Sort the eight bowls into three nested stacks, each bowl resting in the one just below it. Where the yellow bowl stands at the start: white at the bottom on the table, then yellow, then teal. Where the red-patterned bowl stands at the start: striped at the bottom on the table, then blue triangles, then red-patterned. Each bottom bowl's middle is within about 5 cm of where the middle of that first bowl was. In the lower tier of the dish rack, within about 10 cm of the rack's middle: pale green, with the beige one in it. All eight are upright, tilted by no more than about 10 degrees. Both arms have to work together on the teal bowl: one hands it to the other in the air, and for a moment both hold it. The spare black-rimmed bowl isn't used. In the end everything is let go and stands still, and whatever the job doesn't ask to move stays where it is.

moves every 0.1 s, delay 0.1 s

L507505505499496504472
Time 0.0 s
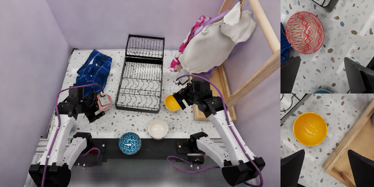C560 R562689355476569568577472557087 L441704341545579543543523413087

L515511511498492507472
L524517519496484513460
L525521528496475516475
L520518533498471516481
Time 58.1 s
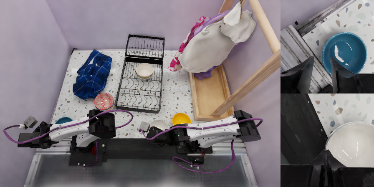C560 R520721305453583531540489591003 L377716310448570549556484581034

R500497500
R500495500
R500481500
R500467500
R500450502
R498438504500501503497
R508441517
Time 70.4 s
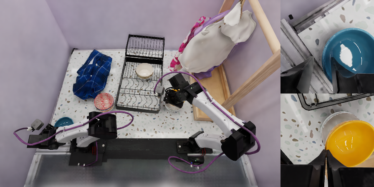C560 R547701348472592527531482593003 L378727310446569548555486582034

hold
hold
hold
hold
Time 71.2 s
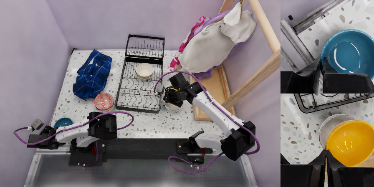C560 R547703350471592528532482593003 L378727311446568549556486582007

R503536497 L500500499500500500494
R499527500 L500500500500500500494
R498518502502499502497 L500498500
R499514501 L500496500
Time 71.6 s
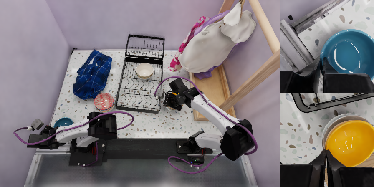C560 R548713349471592526532484593003 L378727311446568549556486582007

R501510499 L500481500500501500494
R502509497 L500466500
R503508496 L501444501500508500494
R503508496 L499425502501515502494
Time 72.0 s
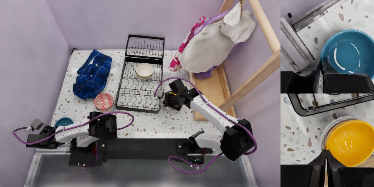C560 R547714350470591528532483593003 L379724310448570548555485582007

R503508496 L509428509501519502494
R503507497 L523441519503521500494
R502503498 L550462536504526497494
L567469547505530496494
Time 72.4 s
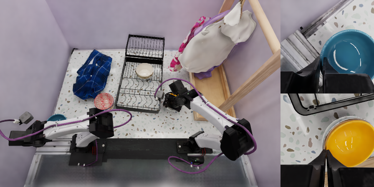C560 R548716349470592527532483593003 L378705310451571551565490575007

R501501498500500500519 L577473555505534498494
R501501498500500500519 L581475556506534498494
R501499498500500500525 L581479554505533496494
R501497498499501500510 L577482548503529495494
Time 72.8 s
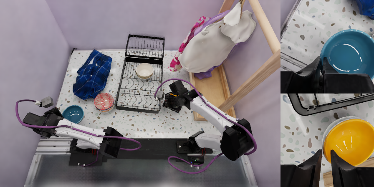C560 R548716349470591527531483593021 L400699327475569568590491542007

R498482495500500501508 L570484545501525495494
R496468492499499501500 L560482548502521498494
R487450484501489507500 L555478552505518499494
R478437479502479514500 L554474558507518499494
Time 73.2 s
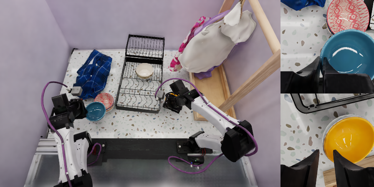C560 R548712349469591528531482593030 L428700338512574566599487497007

R470440469500469518500 L560468557510521498494
R467446463498463520500 L569462555513525497494
R464452461495461520500 L578461546514528495494
R463453459493460521500 L585461538514530494494
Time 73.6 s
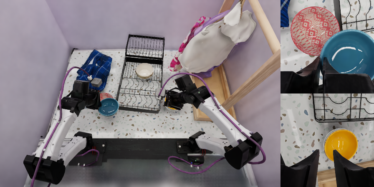C560 R540694345447582523510480597030 L447700349529579555594487469007

R465455462493465519500 L589462530513531493494
R468460465492470516500 L591462527511532492494
R479475472492479510500 L593463524511533492494
R487486478492487506500 L596463522510534491494
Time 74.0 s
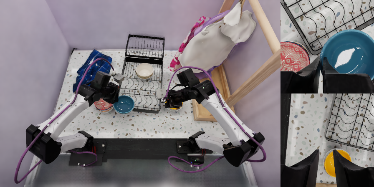C560 R530681338430572503484480597030 L471697355545578543579487441007

R493494483493492503500 L597464518509534490494
R495496486494495501500 L598464516508533490494
R496497489495496501500 L593468514507530490494
R496497490495497501500 L588472512507528490494
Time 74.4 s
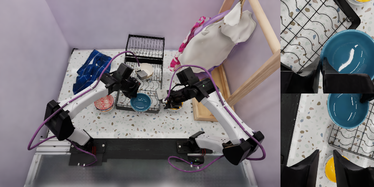C560 R529680335428569496478482596030 L499694360558577527557486419007

R497497493496498501500 L568482507505523491494
R498497495 L550490504504519492494
R499498497 L529489501504513493494
L519482502504509492494
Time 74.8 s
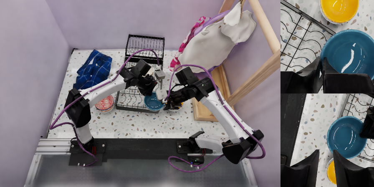C560 R528679333428569492476485596030 L517697362563576515539486409007

L514475503505506491494
L514472503505505490494
L513472504505504491494
L513472504505504491494
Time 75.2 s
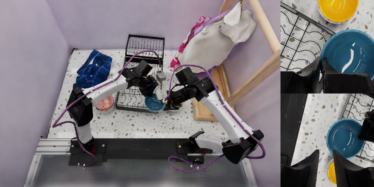C560 R528679333428568492475485596030 L518698362563576513537486408007

L512474504504503491494
L509480503503502493494
L504489501502501496494
L501493499
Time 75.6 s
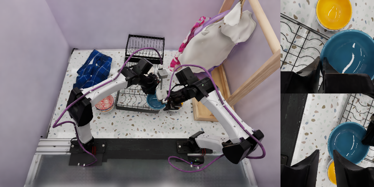C560 R528679333428568492475485596030 L522693363568572513533486407007

L499495500
L499495500
L498495500
L499496500
L499497500
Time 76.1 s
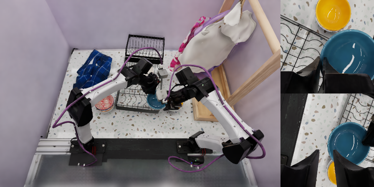C560 R528679333428568492475485596030 L522692363569571513532486406007

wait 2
L499502501
L499502501
L499502501
L499502501
L499502501
L499502500
L499502500
L499502500
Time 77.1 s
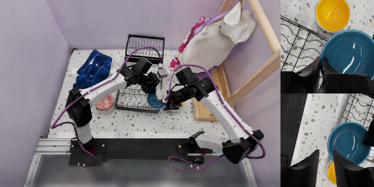C560 R528679333427568492475485596030 L522691363570570514532487406007

R496512503499500499500 L499502501
R492524507498500498500 L499502501
R492531507 L499502500
R494532508 L500502500
R496523507 L500502500
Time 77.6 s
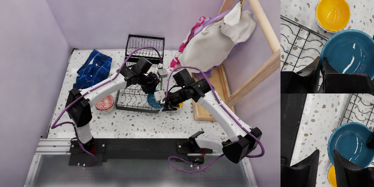C560 R526684334428569490475487596030 L522691363570570514532487406007

R497514506
R498508505
R499505503
R500506501
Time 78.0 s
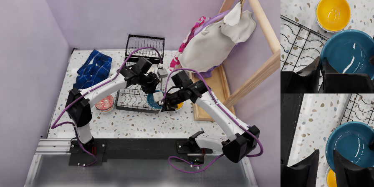C560 R525688335428569491475486596030 L522691363570570514533487406007

R500506500
R501506500
R501505500
R500504500499500499469
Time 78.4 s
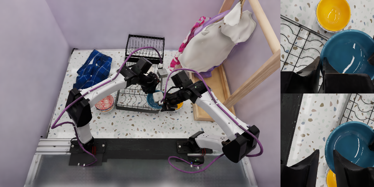C560 R525688335428569491475486596030 L522691363570570514533487406007

R500503500499500499469
R500501500500500500480
R501500499500500500495
R501500499500500500495
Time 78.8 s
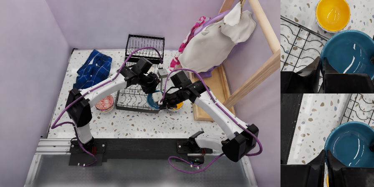C560 R525689335428569491475487596006 L522691363570570514532487406007

R501500500500500500495 L500502499
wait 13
L499500500499500500520
L499500500499500500520
L499497500499500501522
R497496503 L500493500500501501506
R496494505503500503495 L499482501500501501507
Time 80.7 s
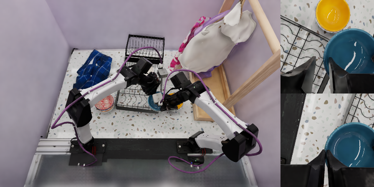C560 R526691334430571489475491596005 L522691363570570514533486407028

R496494506503500503495 L497473502
R496494506503500503495 L488469497499501502506
R496494505503500503495 L479471491498501504500
R503494508503502502495 L462480479496501505508
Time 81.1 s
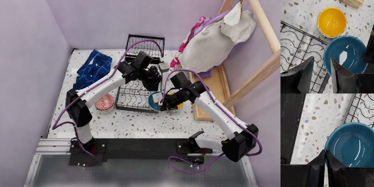C560 R526690334430570489475490596005 L523679364572567517533488406035

R511494511502505502495 L449479470496502505506
R527505518502513501495 L447477467498502503508
R540516523502519500495 L450481466499503502500
R548529522502523500495 L466495475499504503500
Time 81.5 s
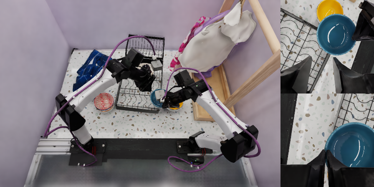C560 R531691339429570497485488598005 L512671359571568518535487407043

R550537521501525499495 L480509484497504505500
R540533519502519499495 L489516492497504506500
R532526519503514499495 L492517494497504506500
R518514514504506499495 L493516495497504505500
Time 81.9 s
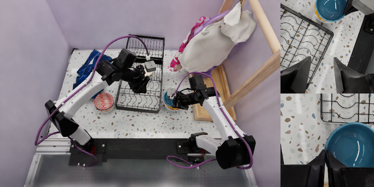C560 R546701345431571515512490599005 L507668355572567518535487407045

R509507508504502500495 L493515496497504505500
R502504503 L494513496498503504500
R500504499 L496509498498502503500
R500504498 L499506499
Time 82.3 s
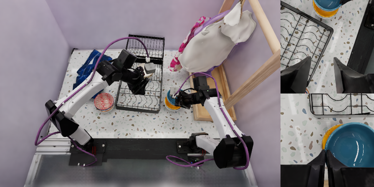C560 R550703349432571521516486598005 L505671354570570515533487406045

R500504497 L501502500
R499503497
R499502498 L501498501
L501497501
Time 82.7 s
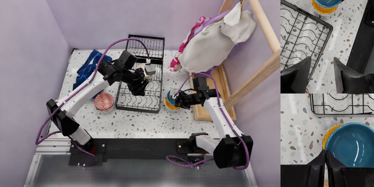C560 R550704348432571520515486598005 L505672353569571513532486406045

L501497501
L501497501
L501497501
L501497501
L501497501
L501497501
R497509500499500500495 L501497501
R495519500498500499495 L501497501
R495523500 L501497501
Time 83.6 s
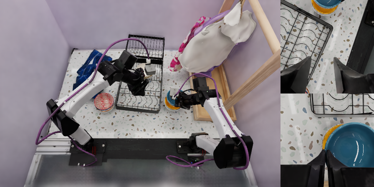C560 R550705348432571521515486598005 L505672353569571513532486406045

R496522501 L501497501
R498516504 L501497501
R500511506 L501497501
R500508505 L501498501
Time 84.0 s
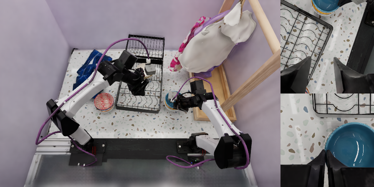C560 R548710347432570520514486598005 L505672353569571513532486406045

R501506503
R501506501498502498495
R501505501497502498495
R501505501497502498495
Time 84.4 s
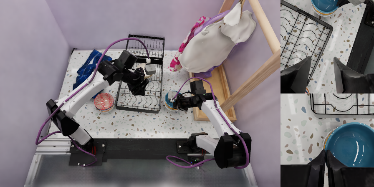C560 R548711348432570520514485598005 L505672353569571513532486406045

R502504501498501498495
R502503501
R503503500
R503503499498501498517
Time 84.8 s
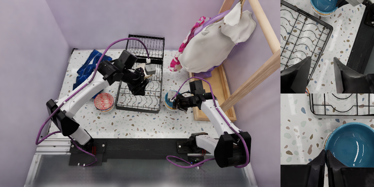C560 R548711349432570520514486598005 L505672353569571513532486406045

R503502498498501498517
R503501498498501498523
R501498497499501500510
R500487496499500500511
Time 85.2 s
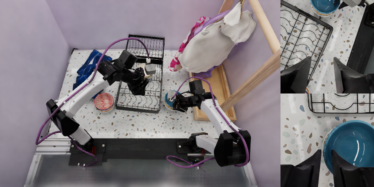C560 R549712349433572520515486598025 L505672353569571513532486406045

R499476494499500501506
R499461492499500501511
R498453489499500501508
R499456486498500501509
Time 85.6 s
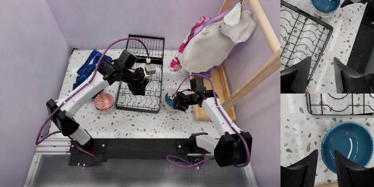C560 R549705350433571522515485598037 L505672353569571513532486406045

R499463483497500501505
R500480483495500500500
R500491484495500500500
R500497487496499500500
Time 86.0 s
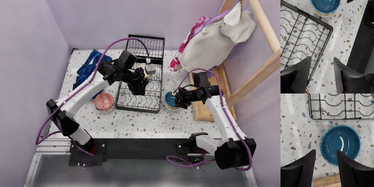C560 R548695349433571522516484597043 L505672353569571513532486406045

R500498490497500500500
R500497492
R500496494
R500496495
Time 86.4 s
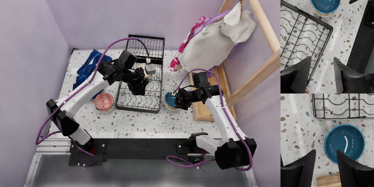C560 R548695347434572520516487598043 L505672353569571513532486406045

R500496497
R499497499
hold
hold
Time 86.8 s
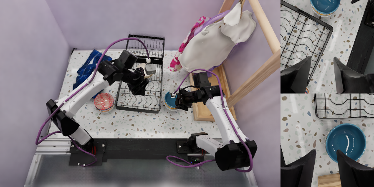C560 R548694346434572520516487598043 L505672353569571513532486406045

hold
hold
hold
hold
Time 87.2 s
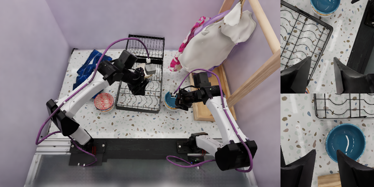C560 R548694346434572520516487598043 L505672353569571513532486406045

hold
hold
hold
hold
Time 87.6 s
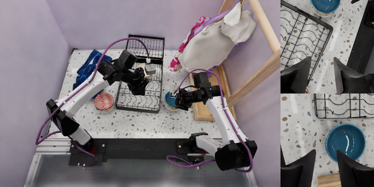C560 R548694346434572520516487598043 L505672353569571513532486406045

hold
hold
hold
hold
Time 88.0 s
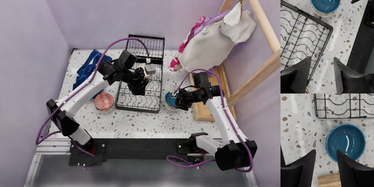C560 R548694346434572520516487598043 L505672353569571513532486406045

done
